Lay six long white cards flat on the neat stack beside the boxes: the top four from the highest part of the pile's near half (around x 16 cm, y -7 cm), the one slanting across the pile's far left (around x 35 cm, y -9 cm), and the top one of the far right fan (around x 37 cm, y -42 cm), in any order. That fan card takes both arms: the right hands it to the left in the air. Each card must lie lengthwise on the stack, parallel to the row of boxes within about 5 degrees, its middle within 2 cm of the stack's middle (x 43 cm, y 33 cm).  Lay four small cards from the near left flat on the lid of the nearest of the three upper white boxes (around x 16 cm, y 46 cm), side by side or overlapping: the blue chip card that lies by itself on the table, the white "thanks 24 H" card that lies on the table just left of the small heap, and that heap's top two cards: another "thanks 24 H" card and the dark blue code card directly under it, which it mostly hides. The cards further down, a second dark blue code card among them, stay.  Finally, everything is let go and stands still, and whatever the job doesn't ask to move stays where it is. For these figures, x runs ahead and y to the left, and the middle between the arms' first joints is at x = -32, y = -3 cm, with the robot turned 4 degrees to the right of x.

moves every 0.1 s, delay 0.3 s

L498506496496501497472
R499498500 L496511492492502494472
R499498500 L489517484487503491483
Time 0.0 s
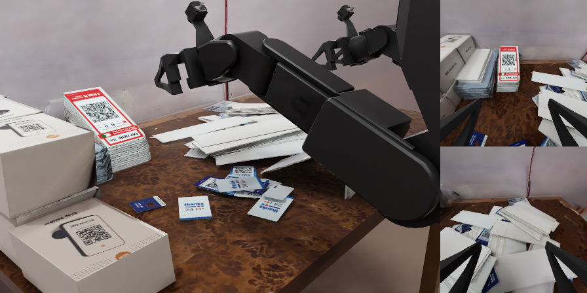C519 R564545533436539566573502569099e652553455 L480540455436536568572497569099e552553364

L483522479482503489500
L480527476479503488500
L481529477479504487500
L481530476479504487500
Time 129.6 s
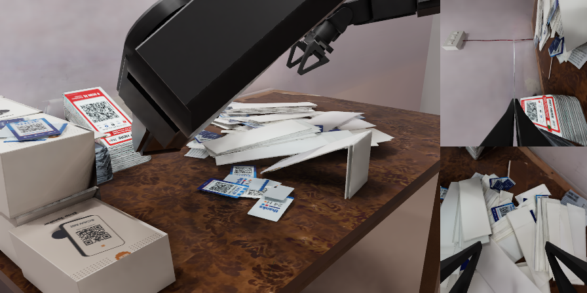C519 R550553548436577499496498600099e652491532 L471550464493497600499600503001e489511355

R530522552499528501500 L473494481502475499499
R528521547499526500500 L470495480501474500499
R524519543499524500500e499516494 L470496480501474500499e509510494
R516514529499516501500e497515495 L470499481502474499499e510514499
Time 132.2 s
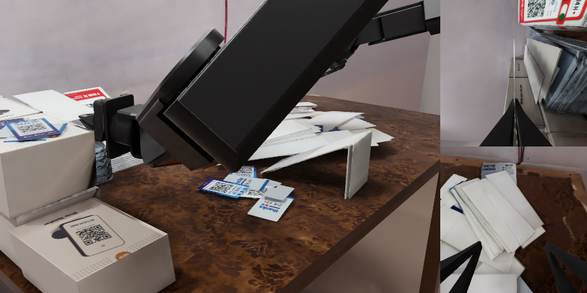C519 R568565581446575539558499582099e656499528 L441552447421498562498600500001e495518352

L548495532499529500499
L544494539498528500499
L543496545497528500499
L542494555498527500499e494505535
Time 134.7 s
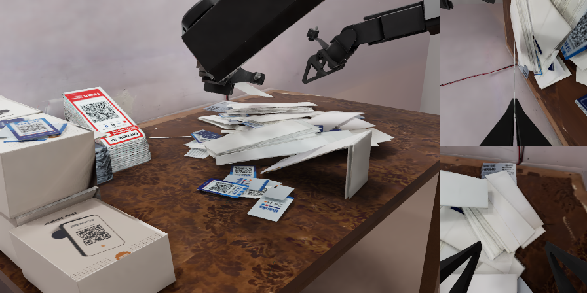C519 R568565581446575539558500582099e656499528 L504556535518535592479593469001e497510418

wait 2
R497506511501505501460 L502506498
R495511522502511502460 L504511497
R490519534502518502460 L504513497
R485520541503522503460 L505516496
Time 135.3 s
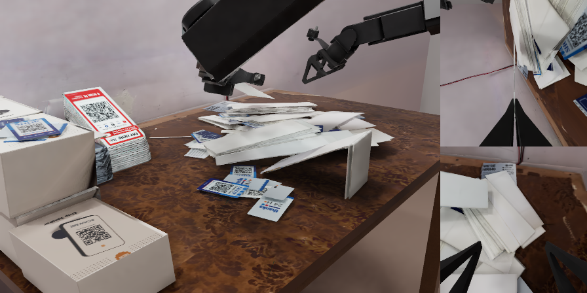C519 R568566584447574542562499579076e652502527 L504556535518534592478593470001e497510418

R484520547504523503460 L504514497
R485516551504524503465 L502510499
R494516543503521502484 L502509499
R501518531502517500500 L502510499
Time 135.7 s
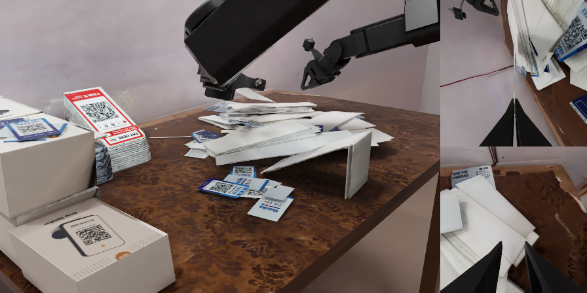C519 R563576595456570556579500562015e639506526 L505560534518535592478593469001e498511419

R511521512500510499500 L503509499
R516522499499506498500 L502506499
R512515495 L502503499
R511517492 L502503499
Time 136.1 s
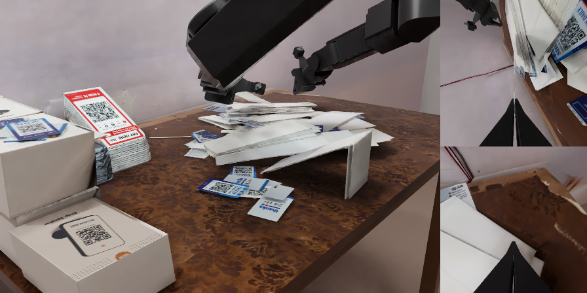C519 R560583606467568566590500544000e619508524 L505562534517534592478593469001e499512419

R508513493 L502503499
R505510494 L502503499
R505510494 L502503499
R505510495 L502503499
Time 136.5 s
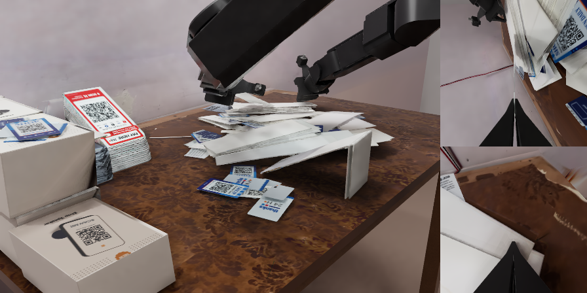C519 R562587604468567567590500543000e617510523 L505562534517534592478593469001e499512419

R505509495 L501502499
R505509495
R505509495
R504509495
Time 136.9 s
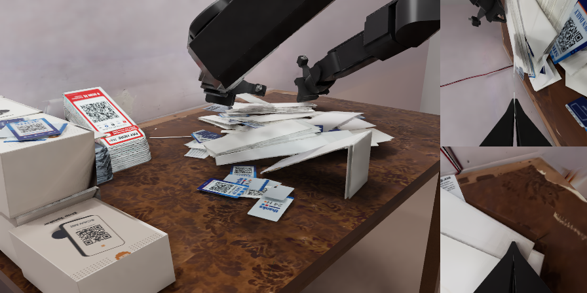C519 R562587604468566568590500543000e617510522 L505562534518534592478593470001e499512419

R504509495
R505508495
R505508496
R504508495
R505508497
R505508496
R505508497
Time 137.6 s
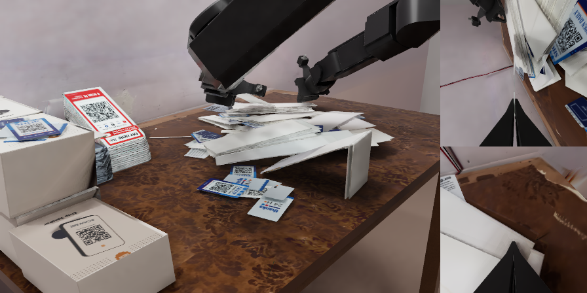C519 R563587604467566568590501543000e617510522 L505562534518534592478593470001e499512419

R505508497
R505507497
R505507497
R505507497
R505507496
R505507496 L500502500
R504508496 L500503500
R508506500 L500505500
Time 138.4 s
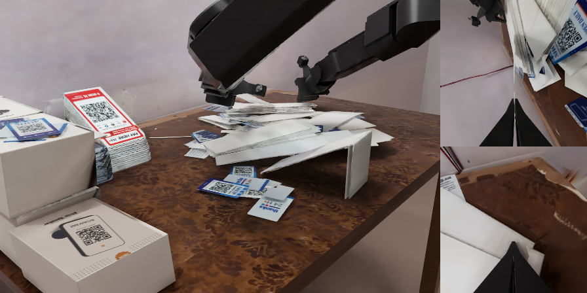C519 R563587604467566568590501543000e618510522 L505562534518535592478593469001e499513419

R515503504 L500505500
R520503506 L500504501
R524503507 L500503500
R522504507500502498500 L499503500
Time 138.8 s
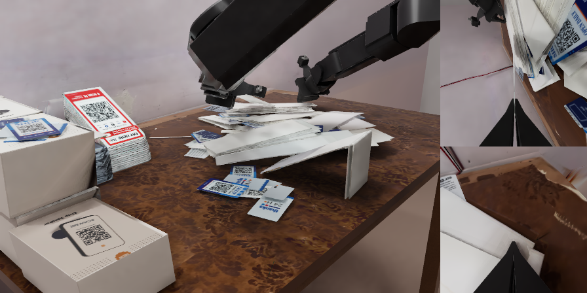C519 R563587604466566567590502544000e619510523 L505563534518534592478593470001e500513419

R520504506500503497500 L499503500
R516504504500503497500 L498502500
R514504504500502498500
R513504504
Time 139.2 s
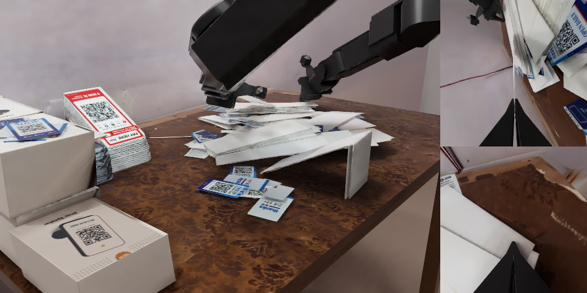C519 R565587604465566566590502545000e621510523 L506563534518534592478593470001e500513420

R513504504
R513503504500502498500
R513503504500502498500
R513503504500502498500
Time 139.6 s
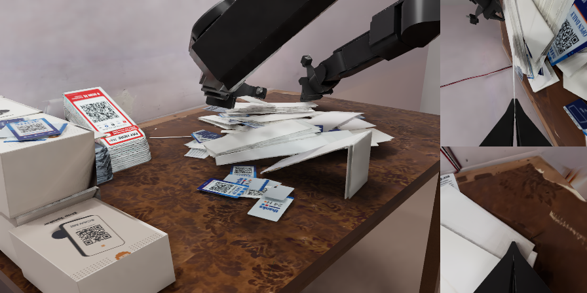C519 R565587604465566566589502545000e621510523 L505564534518534592478593470001e500513420

R513503504500502498500
R513503504500502498500
R513503504500502498500
R513503504500502498500
R513503504500502498500
R513503504500502498500
R509500503500502498500
R504497502500502498500
R502491501
R498485501
R496474502
R491463503503499502500
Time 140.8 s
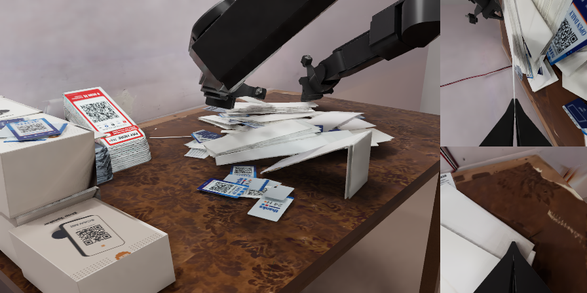C519 R567587604469568566591500542000e623510523 L505564534518535592478593469001e500513420

R481460497503495503500
R470462489503492503500
R464469480502490503500
R465474476502489502500
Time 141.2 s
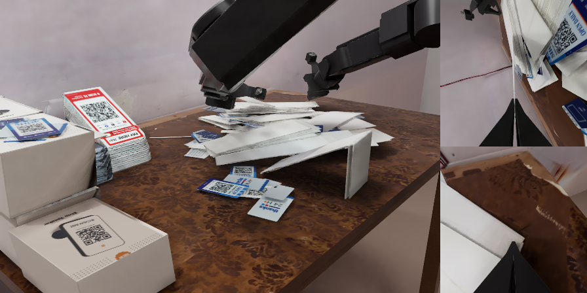C519 R571583603473571566592498540000e630511524 L505564534517535592478593469001e500513420

R472477480502491502500
R476478485502492502500
R481480494503495502500
R485482501504497502500
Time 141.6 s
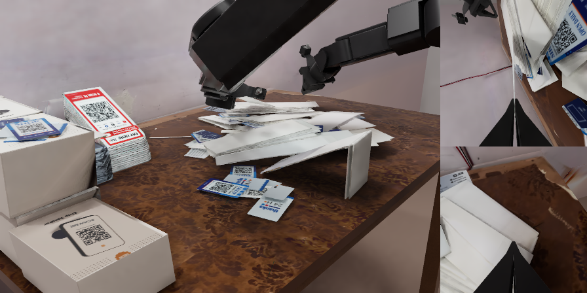C519 R563578593466572561587499549000e635511524 L505564534518535592478593469001e500513420

R489484504503498502500
R489485504503498501500
R489485504503498502500
R489484504503498502500
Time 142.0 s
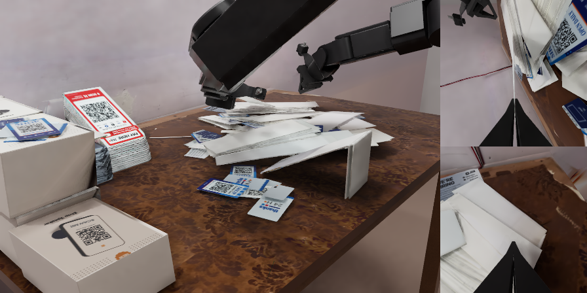C519 R562577591465572560586499551000e636511524 L505564534517535592478593469001e500513420

R490486503502498502500
R493488504
R496490505
R498493504
R499497501
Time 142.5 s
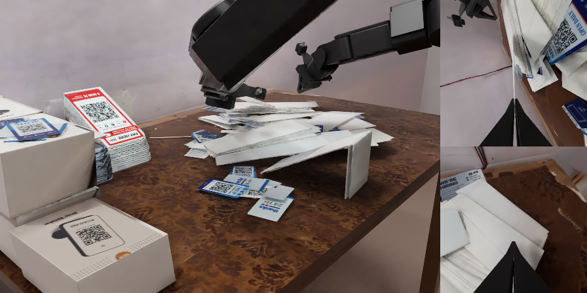C519 R560576591464571560585499552000e636510525 L505564534517535592478593469001e500513420

hold
hold
hold
hold
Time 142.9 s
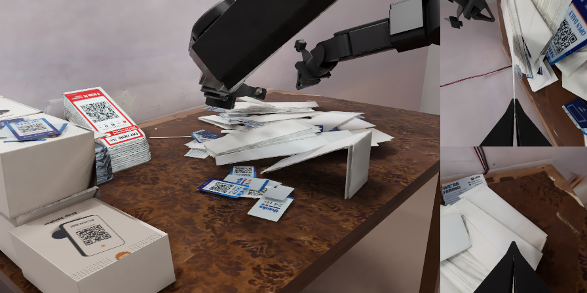C519 R559574592463570561585499552000e636510525 L505564534517535592478593469001e500513420

L500490499
L499481498
L495473493503501499499
L489470488505500498499
L478469471509500495499
L471467457513500492499
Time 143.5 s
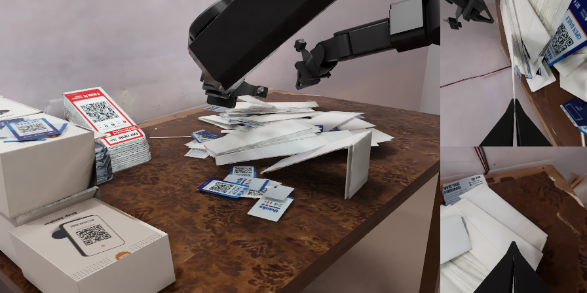C519 R559574592463570561585499552000e636510525 L506562532518536591478592468001e497513416

L464473444513497491499
L465482438512496491499
L471482439512492493499
L472483440511487495499
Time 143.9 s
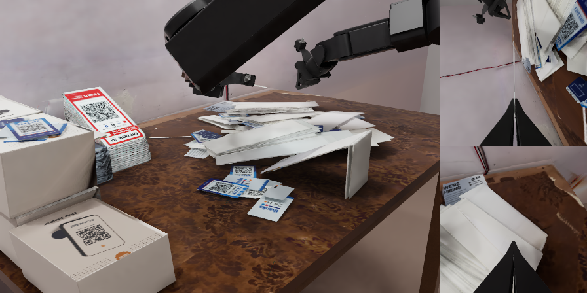C519 R559574592463570561585499552000e636510525 L494552517518522596486597480001e491512399

R489501499 L476487437510484496499
R479502499501499500500 L475492435508481497499
R466502498501498501500 L474494437507478497499
R459503495500497502500 L471494439507476498499e513503448
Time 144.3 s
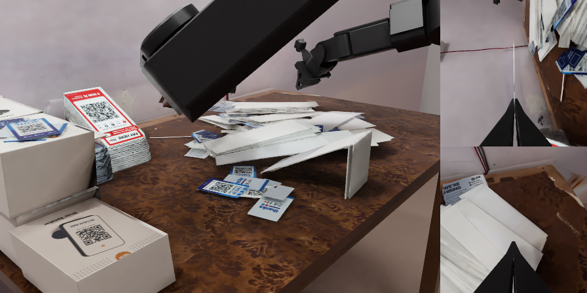C519 R558574592463570561585498553000e633510525 L479548489497507600495600493001e489515372

R461504496500498501500 L467494447506475498499e514504459
R466505499500498500500 L463495453505473499499
R467505500500498500500 L459493462505473501499
R467505500500499500500 L458494467504473501499
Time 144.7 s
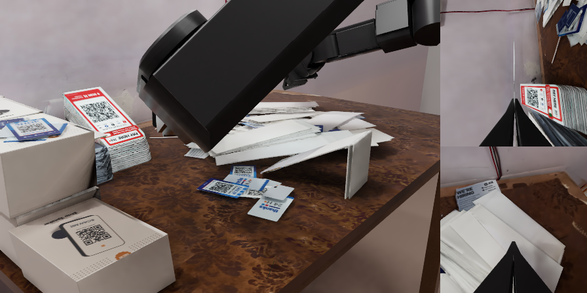C519 R543574591458568560582500557000e622509524 L464550465460501592499600498001e493516354

R481512495 L456499469502472501499
R495519491 L454505469502472500499
R507524490 L457520471502476499499
R513529489 L460532472501479500499
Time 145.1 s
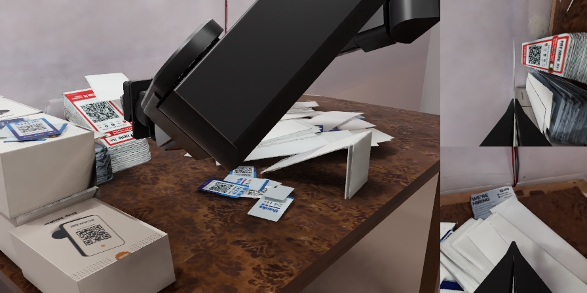C519 R532574590455567559580501560000e612508522 L449548452431497572498600502001e496518350

R513529487 L470533477499484500499
R511524488 L478526483499489499499
R507518490 L487509491500495500499
R505517489 L493502496
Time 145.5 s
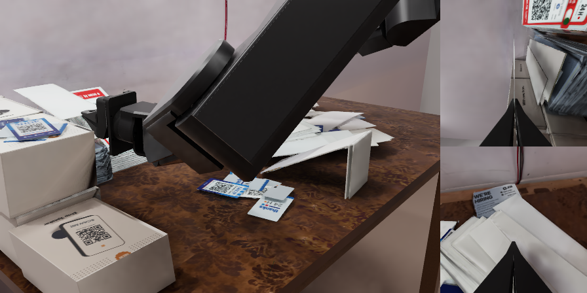C519 R534580587456567560581500559000e610510520 L435558442413497550498600502001e498523353

R503513491 L496498498
R502510493 L497497499
R501507495 L497497499
R501507495 L497497499
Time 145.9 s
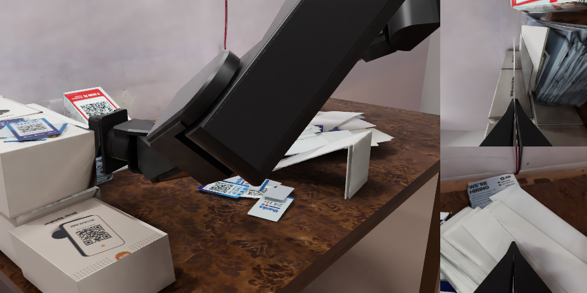C519 R536584586457567560581500559000e611512519 L433561439412498547498600501001e500525355

R501507495 L498498499
R501507495
R502506496
R501505497
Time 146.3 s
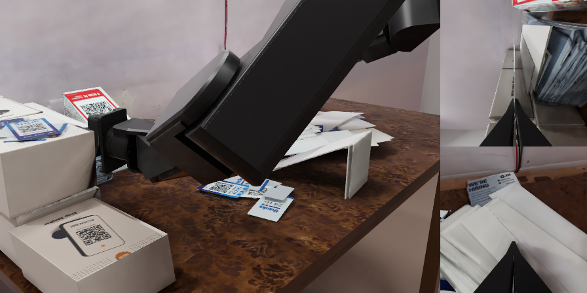C519 R536584586457567560581500559000e611512519 L433560439411497546498600502001e500525355

R500503498
R500503498
R500502498
R500502498
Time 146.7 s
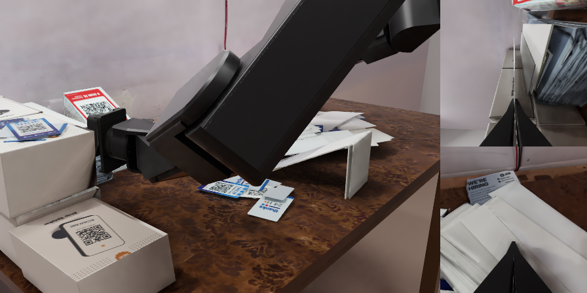C519 R536585585457567560581499559000e611513519 L433560439411497546498600502001e500525355

R499502498
R500502498
R500502498e502505497
R500502498
R500502498
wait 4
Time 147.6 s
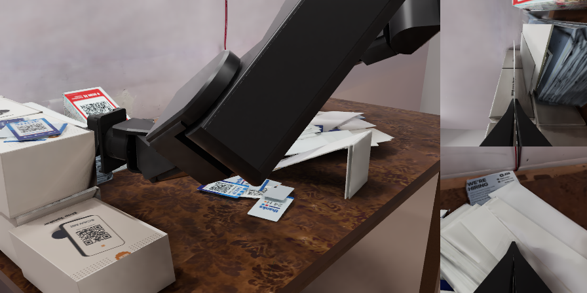C519 R536585585457567560581500558000e612514518 L433560439411497546498600502001e500525355

hold
hold
hold
R501503498 L496508503
R502505497 L493515506
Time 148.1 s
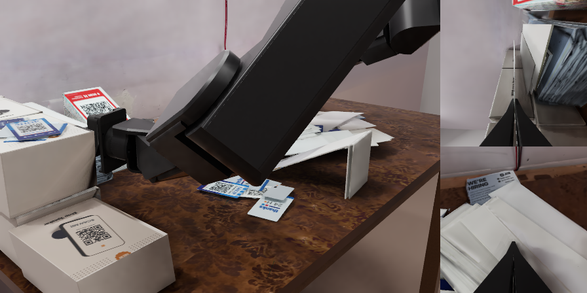C519 R536585585457567560581500559000e612514518 L433561439411497546497600502001e500526357

R502506497 L492518505
R502505497 L494515503
R499504494500498500500 L494511500
R497504490500496500500 L495509500
R495504487500494500500 L498505500
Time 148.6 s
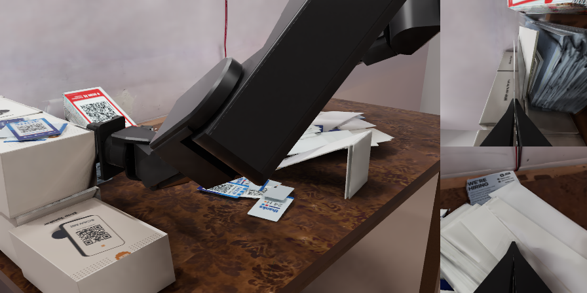C519 R536585585457567560581500558000e612514518 L431566442411497546498600502001e501527360

R496504487500494499500 L499503499
R496504487500494499500 L499500500500500500524
R496504487499493499500 L499500500500500500524
R497504488500494499500 L499499500500500500518
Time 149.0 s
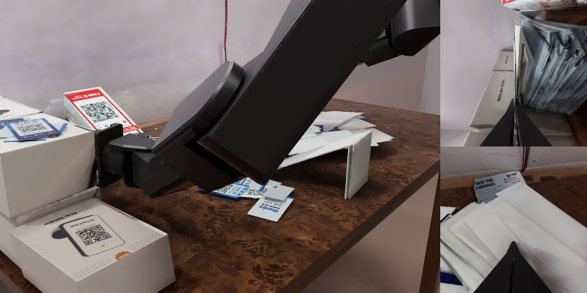C519 R533584582452566558577501563000e613515518 L430568441411497546498600502003e501528363

R499504490500495498500
R501505494500497498500
R503505497
R504499499 L507500495
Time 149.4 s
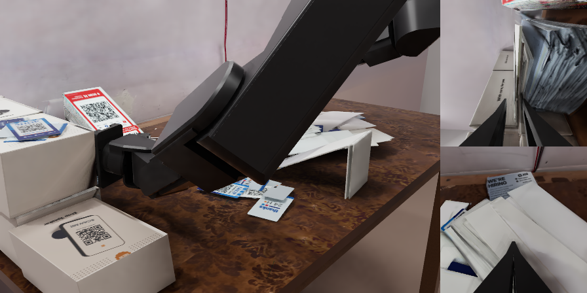C519 R531584578448566554573501569000e614515518 L430568441411497546497600502023e501528363

R504494499 L515501489
R504484500 L521500489
R504474504 L522501487
R507467510503500501500 L514498494
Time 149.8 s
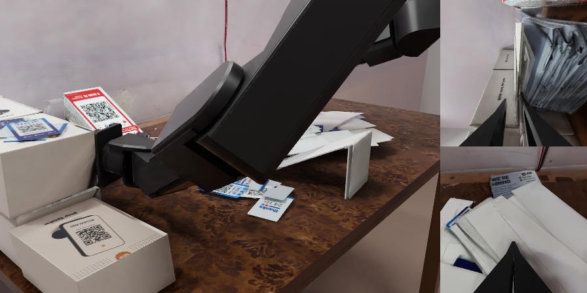C519 R530583575449568552572501569000e616515519 L432568439410497544498600502023e502528361

R508463515504501502500 L508497500500503501500
R519471520503503502500 L505497502
R528481522502504502500 L504498501
R536487525502506501500 L504498501
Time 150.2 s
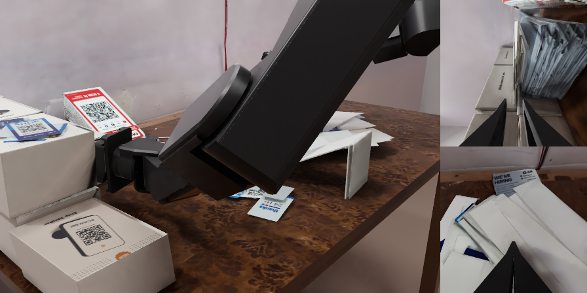C519 R533578575450569552572501569000e622515520 L435568437410497544498600502023e503528357

R538488526502506500500 L504498501
R534486525501506501500e526498503 L503499500
R531484525501506502500e524498502 L503501500
R532485525502506502500 L502501499
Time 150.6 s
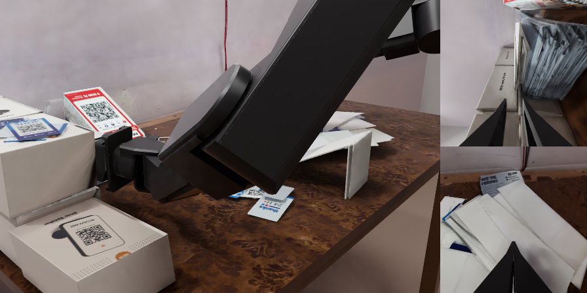C519 R545577580454570554576499565000e631514522 L435568437411497545498600503023e503528357

R534485525502505501500
R530485523502505501500
R524485521502505502500
R510486514502503502500
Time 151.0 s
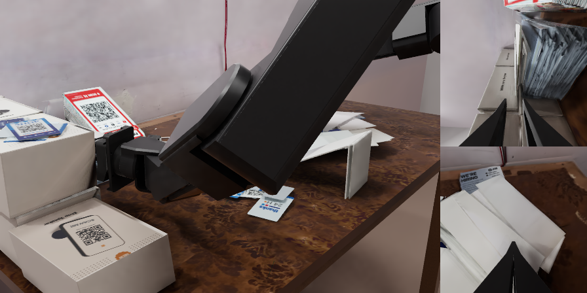C519 R559576587458571556580499560000e639514522 L436568437411497546497600502023e503528356

R503486511502501502500
R499485510503501502500
R500485510503501502500
R500486510503501502500
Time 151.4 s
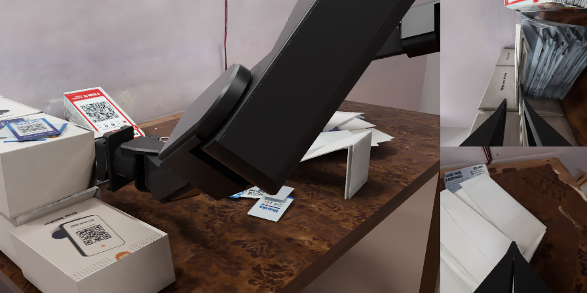C519 R563577588460572557581500558000e643513522 L436568437411497546497600502023e503528356

R501486510503501502500
R501488510
R500491507
R499494504
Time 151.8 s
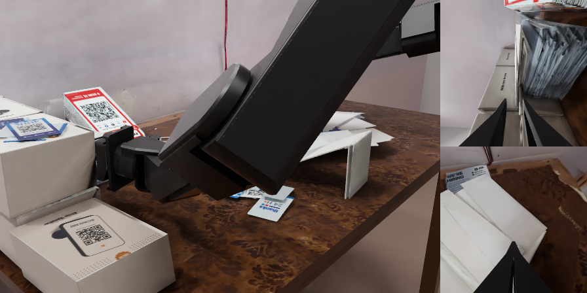C519 R564576589459571557581500558000e643513522 L436568437411497546497600502023e503528356

R498494503
R498495503
R498496502
R500498501
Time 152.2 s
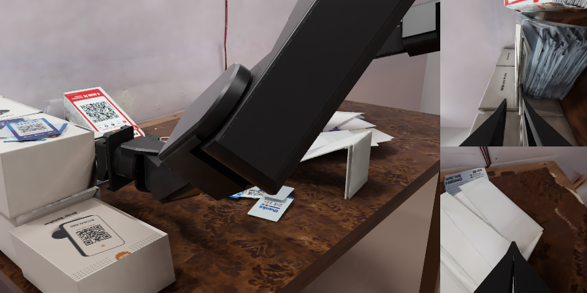C519 R564575590459570558582500558000e644513523 L436568437411497546497600502023e503528356

hold
hold
hold
hold
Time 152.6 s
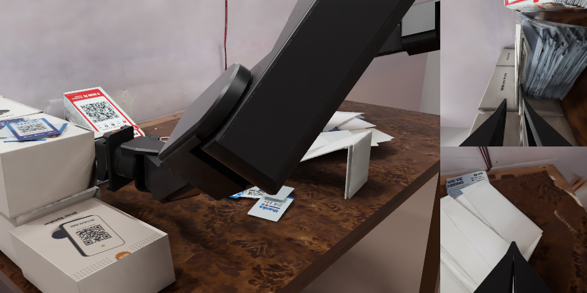C519 R564574590459570559582500557000e642512523 L436568437411497546497600502023e503528355

R496504510500503500500 L510495500500505500516
R492508521501506500500 L520490499500510500516
R487512530501509500500 L528480508500518500510
R484516530500509500500 L531472521500523500500
R492522524499509499500 L532464529501526499500
R502525519499509498500 L533463531502527499500
